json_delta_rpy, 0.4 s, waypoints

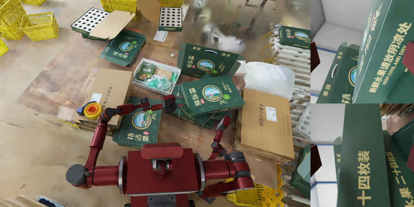R 437 -556 230, 85 -53 0, 0 0 -100, 92. L 540 -208 284, 20 -98 1, -25 -6 -97, 87. Camera -113 31 1389, 50 -2 -86, -5 -100 0

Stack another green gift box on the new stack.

{"right": {"grip": 0.99}, "left": {"position": {"x": 8.5, "y": -7.8, "z": -2.8}, "rotation": {"roll": 0.7, "pitch": -0.1, "yaw": 0.0}, "grip": 0.93}}
